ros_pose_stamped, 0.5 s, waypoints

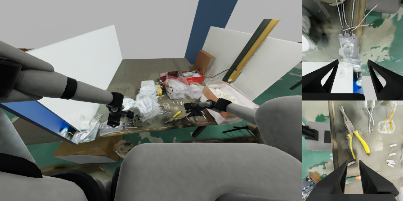R 454 -221 68, 8 44 -90, 99 5 11, 31. L 362 311 130, -4 34 -94, -99 -10 0, 79. Base. Camera 66 62 629, 70 1 -72, 0 -100 -1
right_pose: {position: {x: 0.4544, y: -0.2209, z: 0.0682}, orientation: {x: -0.660, y: -0.716, z: -0.193, w: 0.122}}
right_gripper: {position: 0.0311}
left_pose: {position: {x: 0.3616, y: 0.3109, z: 0.1301}, orientation: {x: -0.731, y: 0.660, z: 0.128, w: 0.114}}
left_gripper: {position: 0.0788}
base: {forward: 0.0000, left: 0.0000, turn_left: 0.000}

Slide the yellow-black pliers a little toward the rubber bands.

right_pose: {position: {x: 0.4492, y: -0.2061, z: 0.0686}, orientation: {x: -0.578, y: -0.783, z: -0.195, w: 0.124}}
right_gripper: {position: 0.0365}
left_pose: {position: {x: 0.3616, y: 0.3114, z: 0.1299}, orientation: {x: -0.732, y: 0.659, z: 0.124, w: 0.120}}
left_gripper: {position: 0.0804}
base: {forward: 0.0000, left: -0.0001, turn_left: 0.000}
